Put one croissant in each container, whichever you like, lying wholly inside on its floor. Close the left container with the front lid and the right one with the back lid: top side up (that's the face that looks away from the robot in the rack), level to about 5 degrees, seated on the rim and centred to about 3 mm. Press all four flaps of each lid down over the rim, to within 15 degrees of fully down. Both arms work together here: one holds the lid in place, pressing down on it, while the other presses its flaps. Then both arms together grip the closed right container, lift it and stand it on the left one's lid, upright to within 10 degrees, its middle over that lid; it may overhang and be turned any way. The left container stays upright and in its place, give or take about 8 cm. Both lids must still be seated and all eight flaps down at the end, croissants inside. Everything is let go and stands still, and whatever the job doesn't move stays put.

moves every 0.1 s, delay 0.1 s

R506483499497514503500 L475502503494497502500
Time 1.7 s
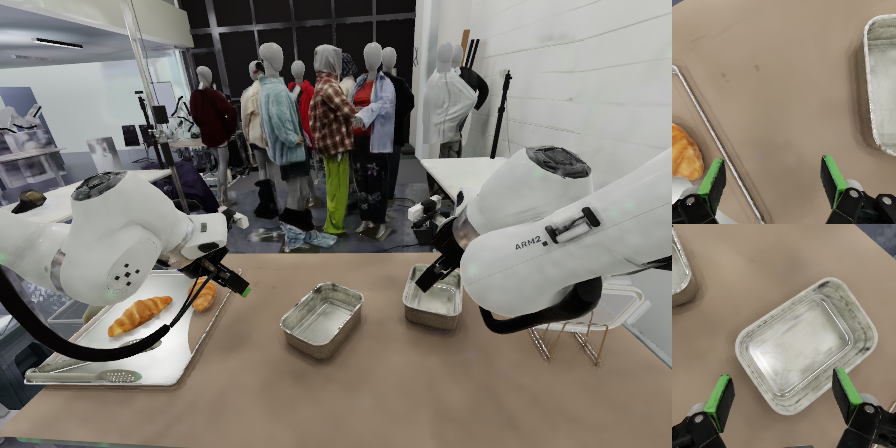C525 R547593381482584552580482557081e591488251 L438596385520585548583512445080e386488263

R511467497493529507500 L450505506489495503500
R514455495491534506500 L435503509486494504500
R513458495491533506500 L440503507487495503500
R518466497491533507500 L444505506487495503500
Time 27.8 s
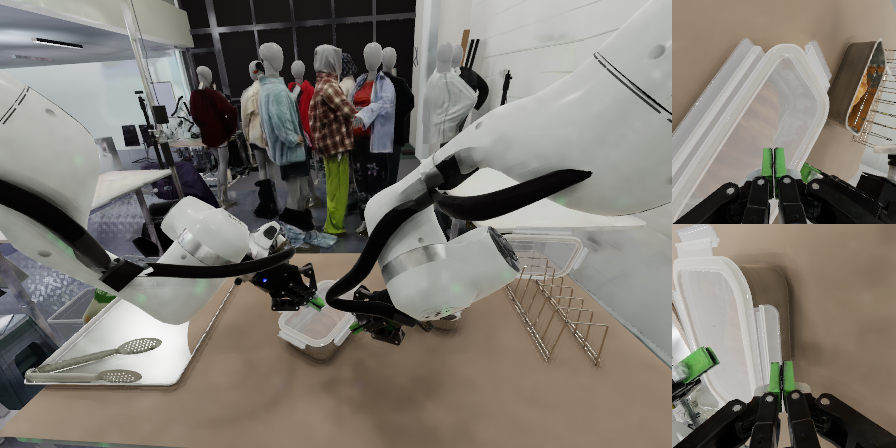C525 R503613368444574538561567459000e576491276 L486606378566574513572432514000e402492286

R492505505 L500506499
R499499501 L500506499
R504495497 L500506499
R507475494 L500506499
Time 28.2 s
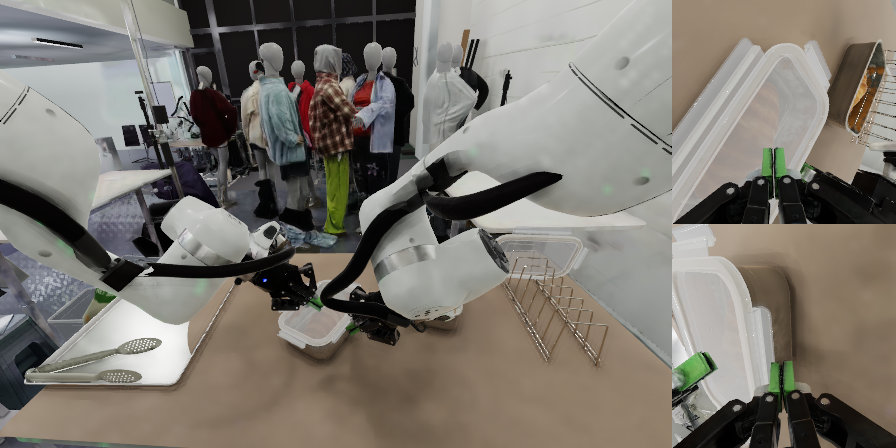C525 R502614368444574538562567459000e577491275 L486606378566574513572432514000e402492286

R508457493 L500506499
R505465518497500497500 L500506498
R502490542495500494500 L500506498
R501509566493500492500 L500506499
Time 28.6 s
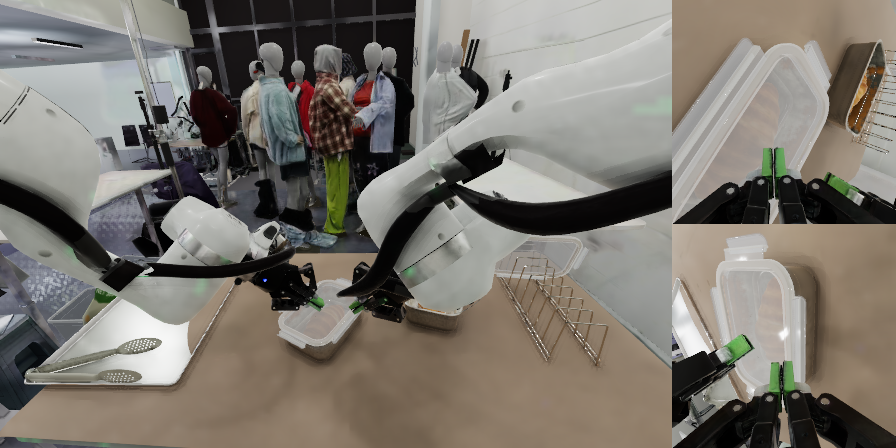C525 R504601373447576536564564458000e580490271 L486606378566574513572432514000e402492286

R499504570494500492500 L500506499
R497494559495500493500 L500506498
R498495555495500493500 L500506499
R499515535497500496500 L500506499
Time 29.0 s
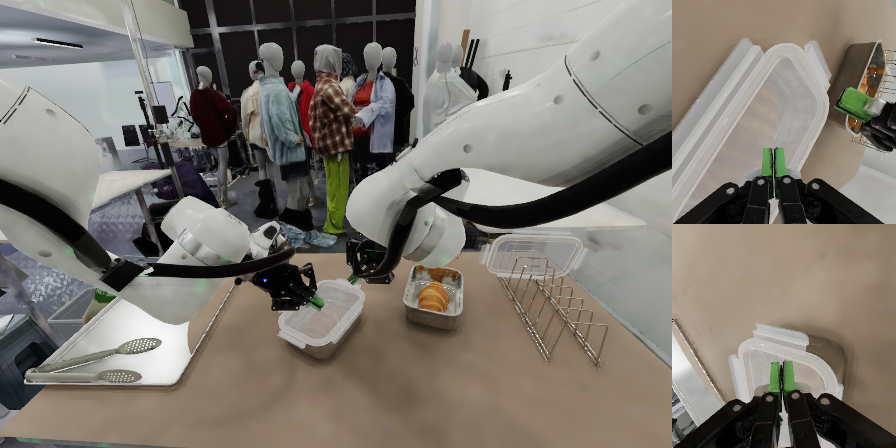C525 R504601400455584531570554453000e576495287 L486606378566574513572432514000e402492286

R499530513 L500506498
R496529493 L500506498
R496516493 L500506498
R496508494 L500506499
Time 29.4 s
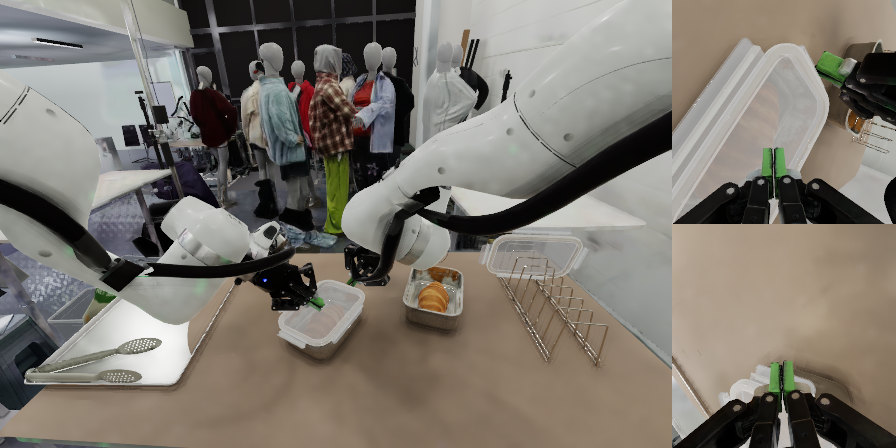C525 R504611403456585530570553453000e573499295 L486606378566574513572432514000e402492286

R495508492 L500506499
R494507491 L500506499
R494505490 L500506499
R498499498 L500506498
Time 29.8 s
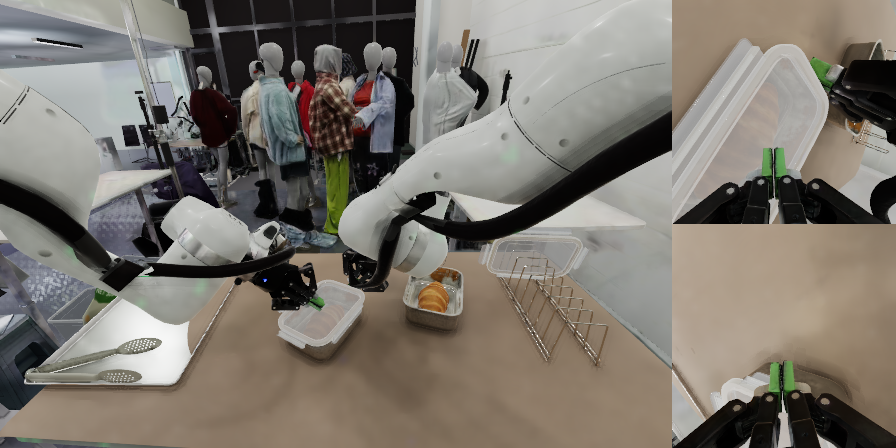C525 R503613401456585530570553453000e573499295 L486606378566574513572432514000e402492286

R500496501 L500506498
R502476503 L491491497
R504457506 L482476495
R495467485 L471477510499500506500
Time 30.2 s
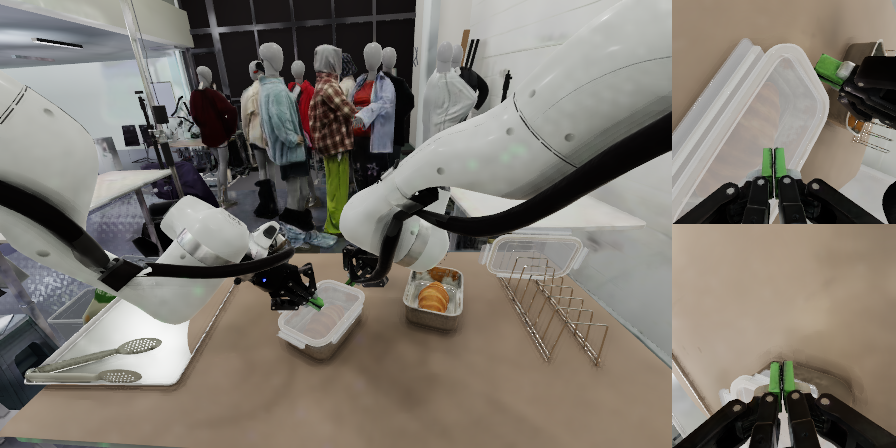C525 R503604403456584530570554453000e573497292 L483603378566574513573433514000e401492285

R483492464 L467487527498500510500
R476510454 L468503539496500513500
R478503457502501501500 L470502539496501512500
R482497459 L483496521498500507500
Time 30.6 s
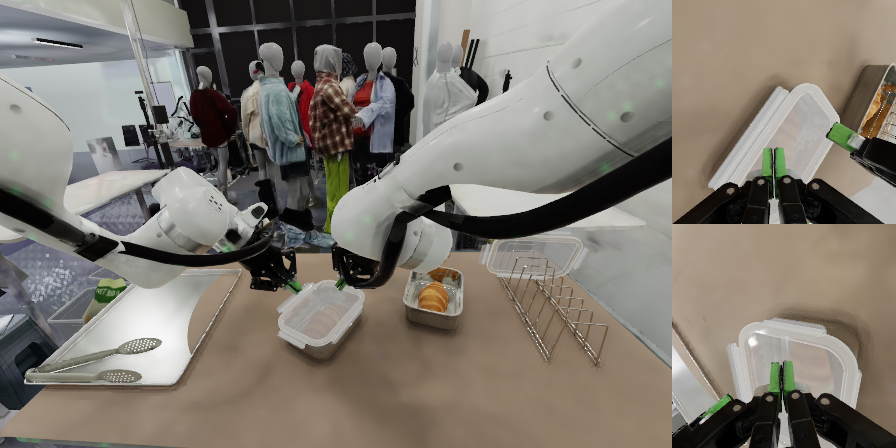C525 R495602387456584530570554453000e575494283 L470601391554584511582445516000e398491285

R481499457 L495497506
R487501474 L503499497
R498501493
R504500505 L499497501
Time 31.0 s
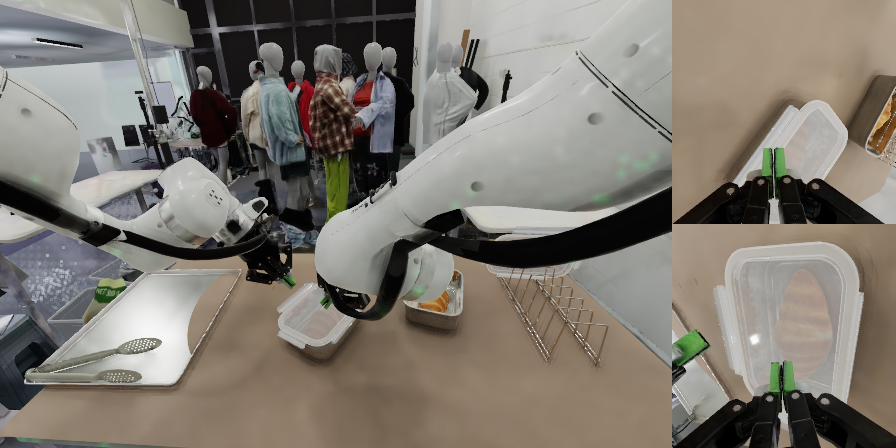C525 R490602376455584531569554453000e575492277 L469600392552585510583447516000e398492287

L499497500
R497500499
hold
hold
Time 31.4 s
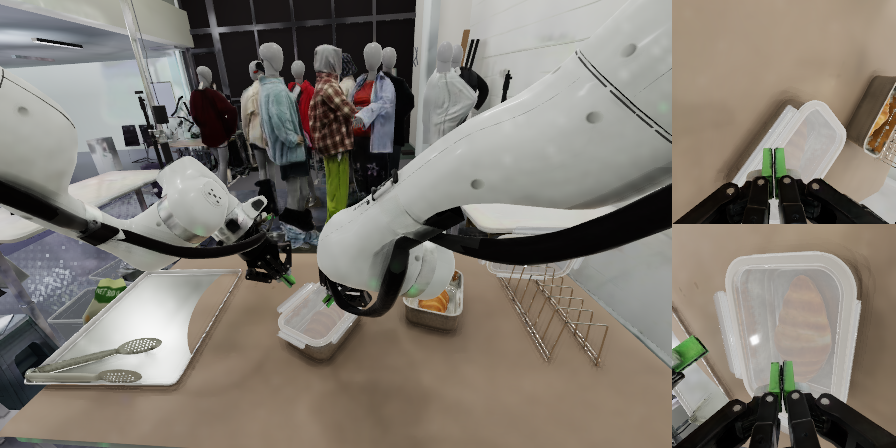C525 R490602376455584530570554453000e575492278 L469600392552585510583447517000e398492287

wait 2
R496506504
R491511508
R492512507 L496505505
R497508503 L492509509
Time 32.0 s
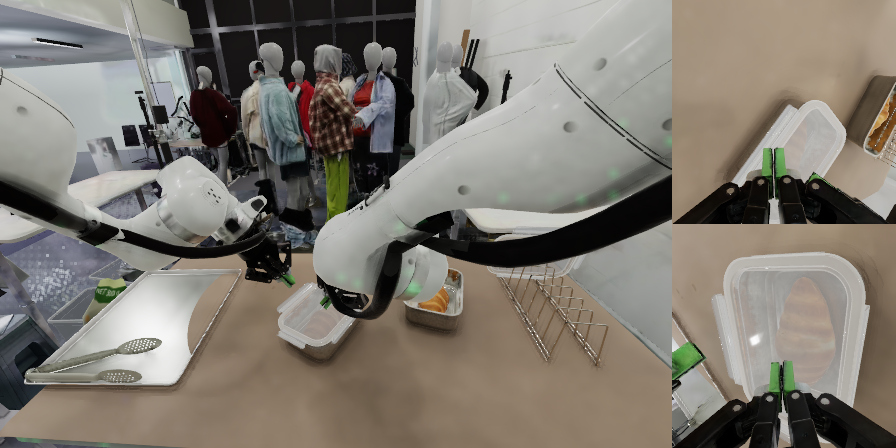C525 R488606379455584530570554453000e573493281 L468600392552585510583447517000e399492288

R501504499 L494522508
R501505499 L500530504
R500506500 L506528500
R500507499 L507519499
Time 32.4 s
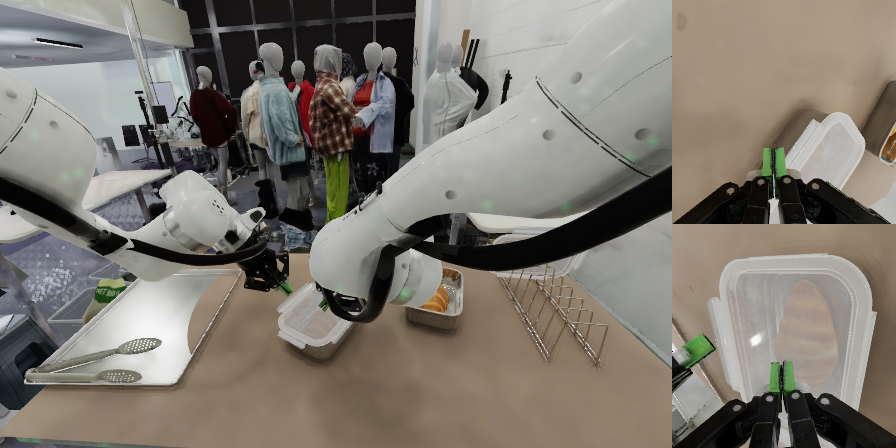C525 R488607379455584531569555453000e572494282 L466611394551585510584448517000e400494292

R501507499 L508508497
R501507499 L507506496
R501507499 L509505495
R501507498 L511504494
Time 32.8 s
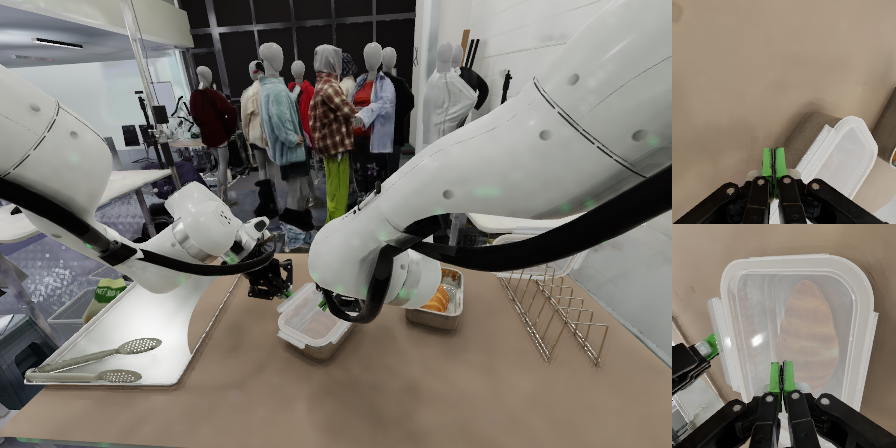C525 R488607379455584531569555453000e572494283 L468613393551585510584448517000e402494294

R501507498 L506499498
R501507498 L500496502
R501507498 L496475505
R501507498 L494457505
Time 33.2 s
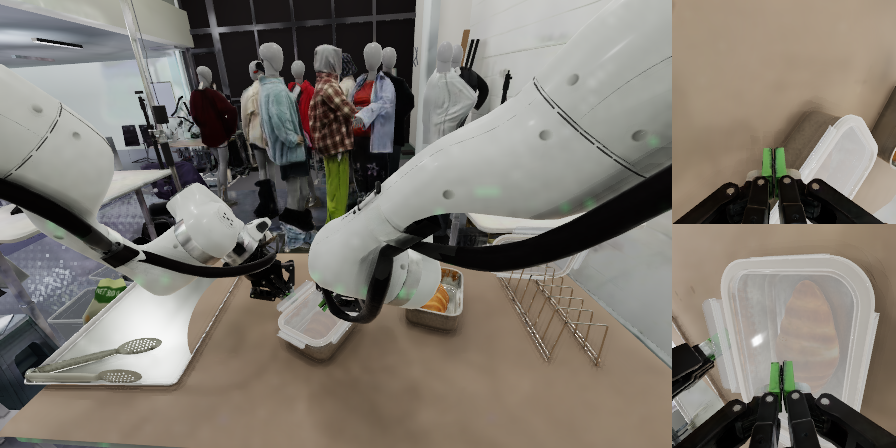C525 R488607379455584531569555453000e572494283 L468611393552585511583447517000e401494291

R501507498 L497465482
R501507498 L501490459
R501507498 L502509449
R501507498 L504502453
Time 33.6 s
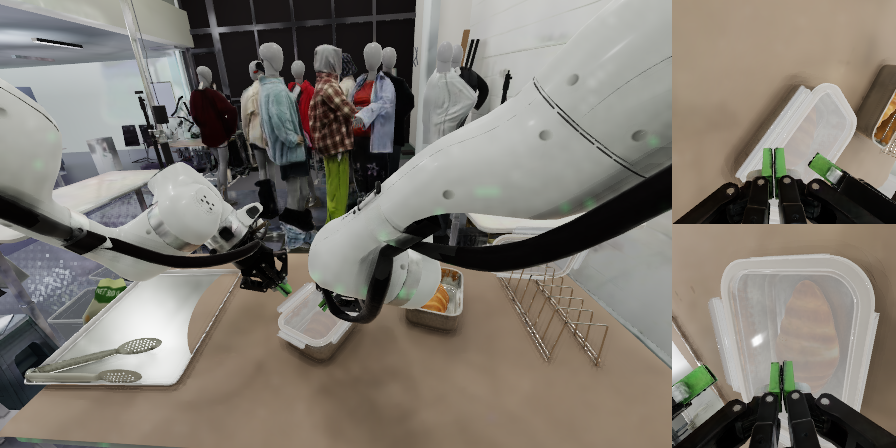C525 R488607379455584531569555453000e572494283 L468603381551585510584448517000e396490280

R501507498 L503497455
R501507498 L502500454
R501507498 L502500454
R501507498 L502500453
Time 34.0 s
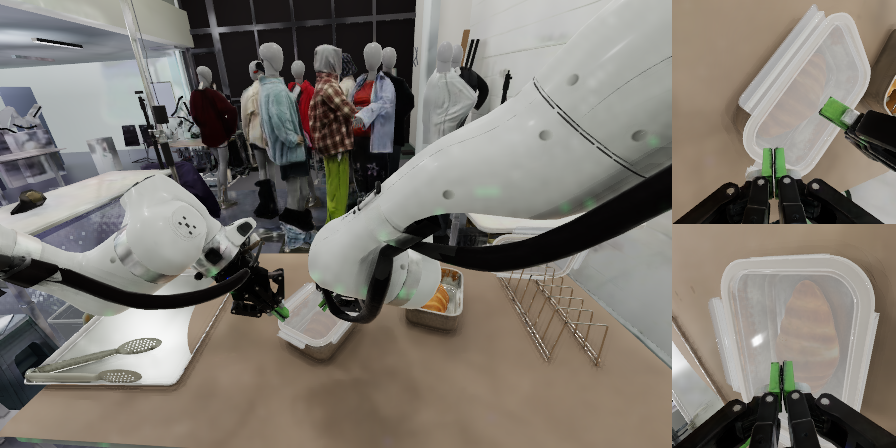C525 R488607379455584531569555453000e572494283 L469602362552585510583447516000e391488268

R501507498 L501513473
R501506498 L501528493
R501507498 L503530508
R501507498 L506520509
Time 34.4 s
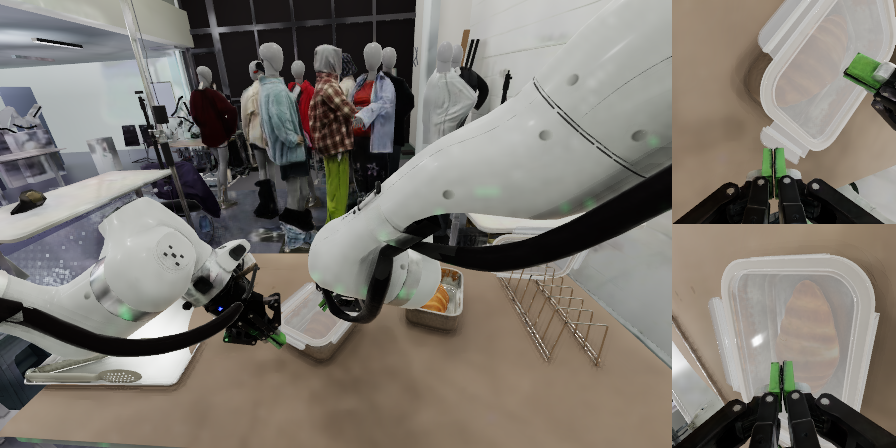C525 R488607379455584531569555453000e572494283 L469611355551585510584448517000e390488265

R501507498 L507507507
R501507498 L505506507
R501507498 L505506508
R501507498 L505505508
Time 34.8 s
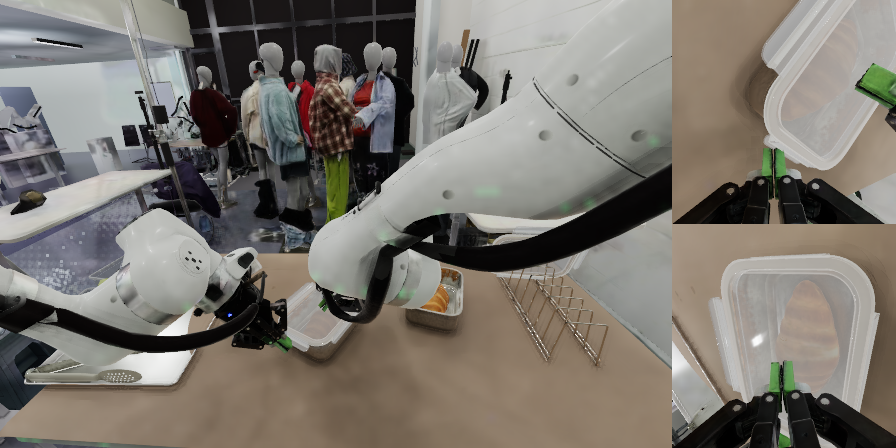C525 R488607379455584531569555453000e572494283 L471613357552585510583447517000e393488270

R501507498 L501499502
R501507498 L498495497
R514484493499501500500 L496474494
R527461489498502499500 L495458492
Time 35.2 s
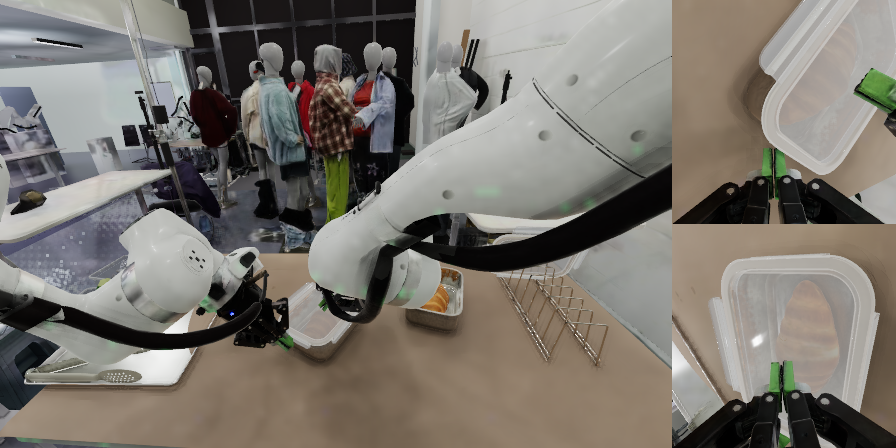C525 R488606379455584531569555453000e575493279 L470610357552585510583447517000e392488268

R549454495497507499514 L496456495
R559466502495512498506 L497470498
R563485512495514497508 L504482506499502504500
R559483511495514497500 L509480512499503507500
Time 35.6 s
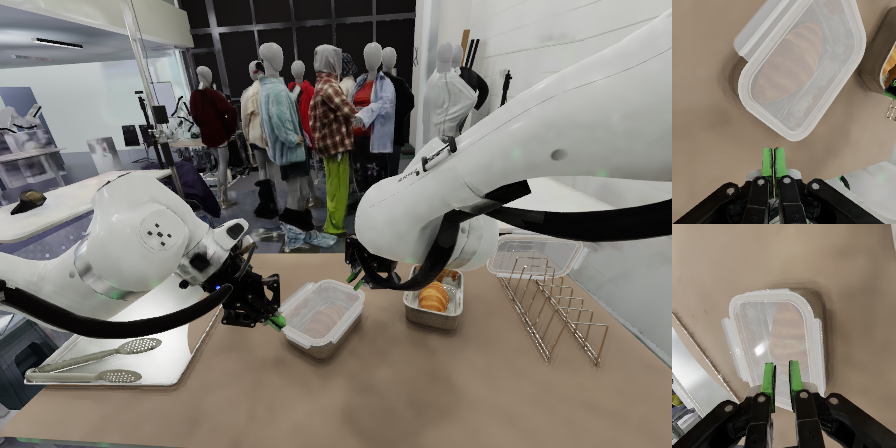C525 R511592380462586533562551440007e585488266 L470596356551585510584448515000e387488259

R560477509495514498509 L513481517498503511500
R562478508495515497505 L515488519498503513500
R560480510495515497508 L517491521498503513500
R559480510495514498500 L516490522498503513500
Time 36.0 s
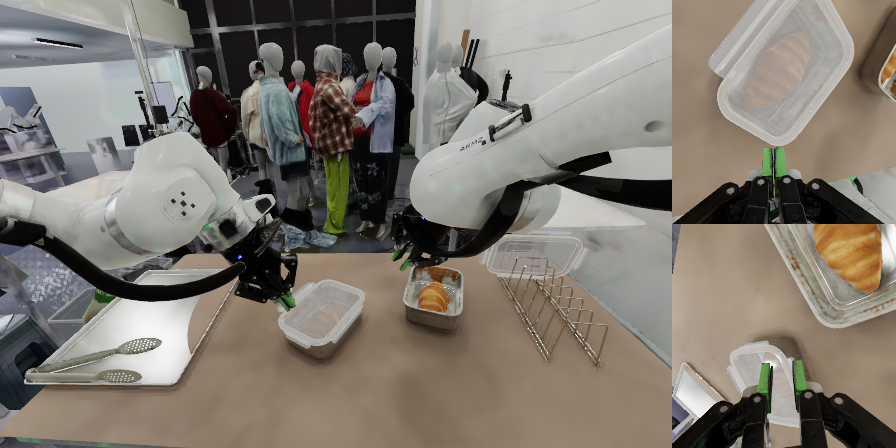C525 R536582385472589535548545424016e590488258 L475589363537593506592463512000e392488265

R560478510495514498510 L515489521498504513500
R561478510495514498505 L517489521498504513500
R559479511495514498510 L514492517499503510500
R559480511494514498505 L510495512499502508500
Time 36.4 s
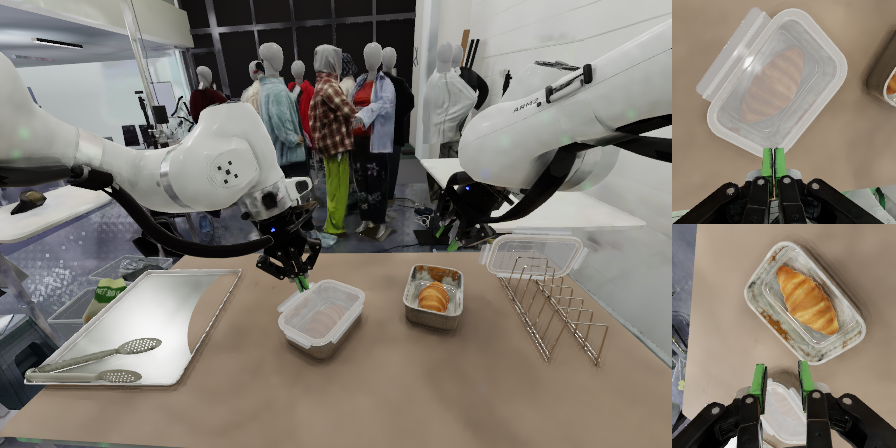C525 R561573390481592534531538413026e592488254 L481585371520598502598480508000e397489275

R561483511494515497510 L504498505499501503500
R560484511494516497506 L502499502
R561491512494518498505
R562495512494518498500 L502500500
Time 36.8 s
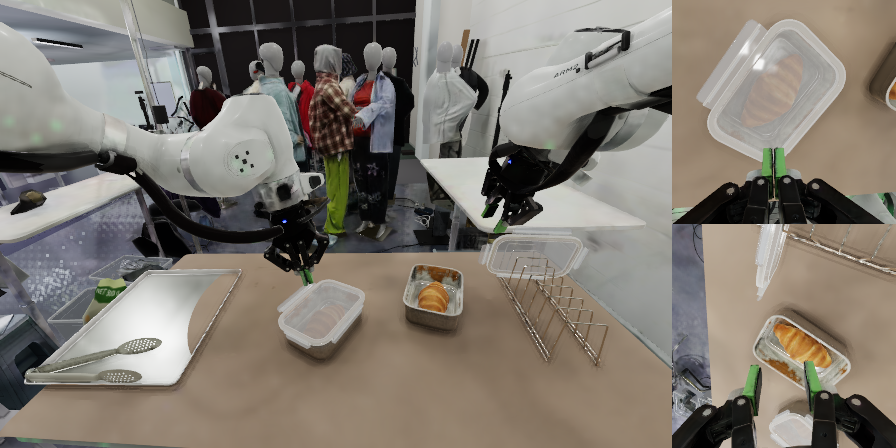C525 R587567395492595530509530405036e592488258 L481585372517599501598483508000e399490279

R563500513493519497500 L503499500
R561503513493520497500 L502500500
R546503510494515498500
R533502507496510499500
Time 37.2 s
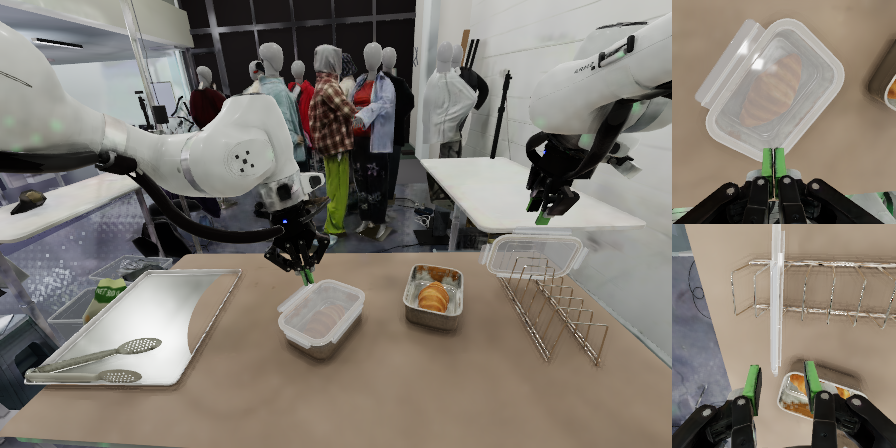C525 R612569400503598522485522404036e594488267 L482585372517598501598483507000e399490279

R513499502498505500500
R504498500
R497500499
R498500499
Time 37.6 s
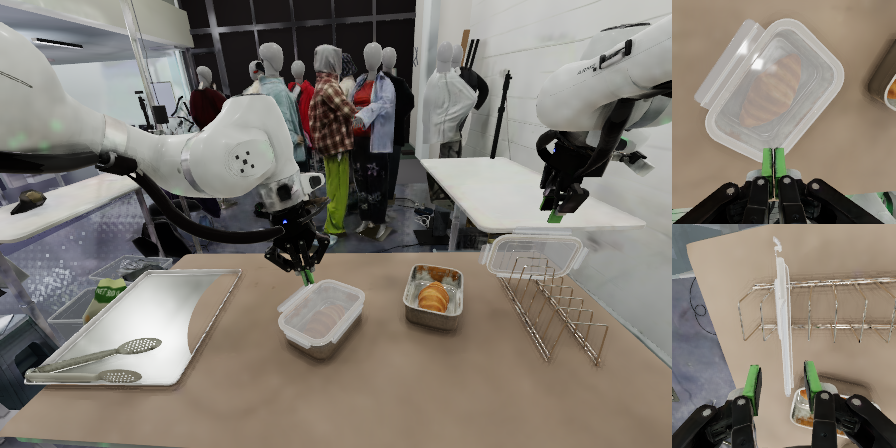C525 R616568401504598520480520404036e594488269 L482585372518598501598482507000e399490279

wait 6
R473506495502494500500
R447512490504488501500
R430516486505486502493
R437515487505487502493
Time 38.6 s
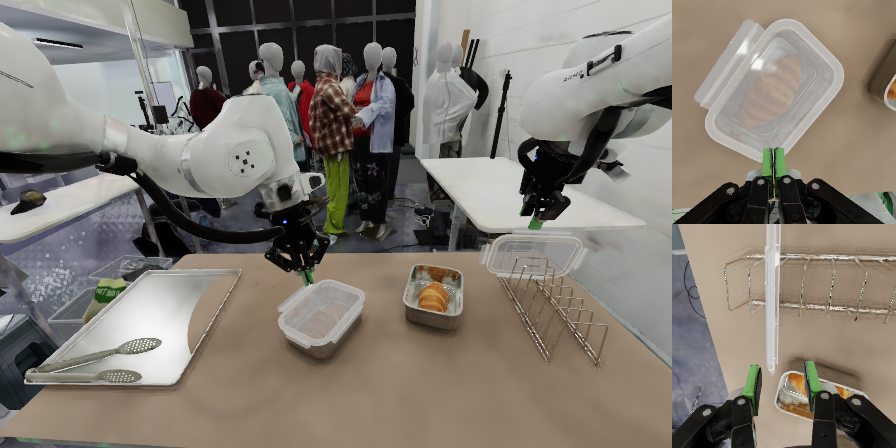C525 R597572397499597524494524403035e592488265 L482585372518598501598482507000e399490279

R440515490505487502491
R436515489505487502500
R437515487505487502494
R438514488505487502500
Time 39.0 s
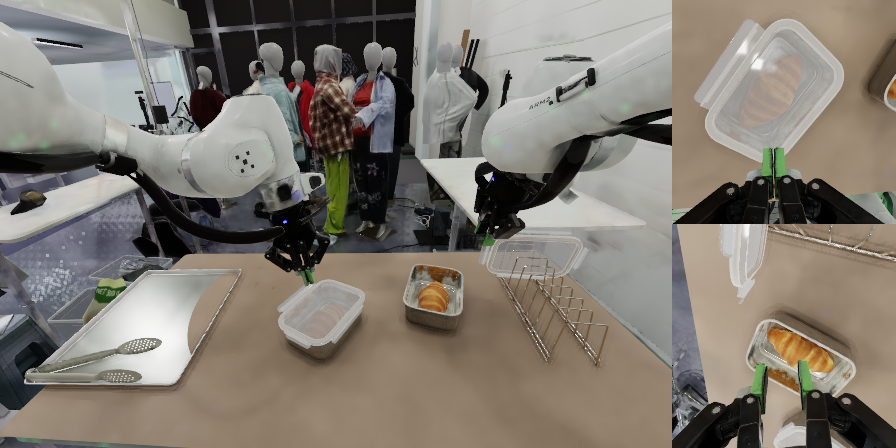C525 R571578392491595529512530405025e591488259 L482585372518598501598482507000e399490279

R438515489505486502494 L492504511501498496500
R437516490505486502500 L484508523502497492500
R437517490505484502493 L477512531502497489500
R437519490506483503500 L479511528501498489500
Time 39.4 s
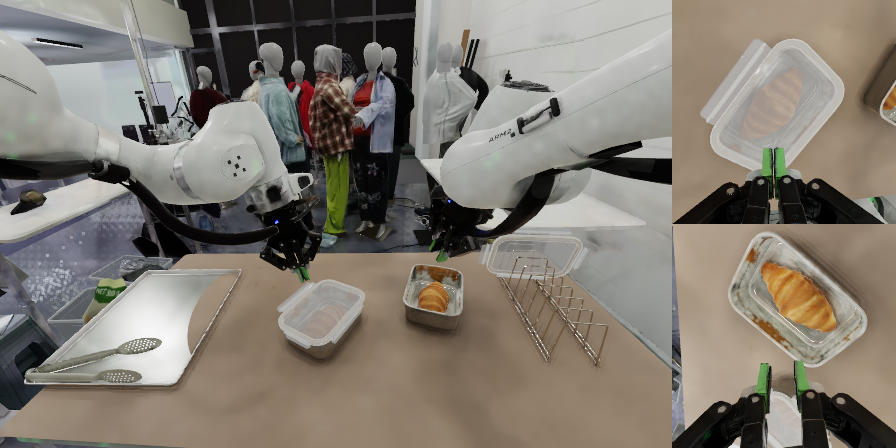C525 R544584386482593533532537413018e589488259 L476588380527596504596473510000e398490281

R437520490506482503492 L483510527501498490500
R438520490506481503500 L482511528501497490500
R437520491506480503493 L486518522502496488500
R438520492507480504500 L491524516502496485500
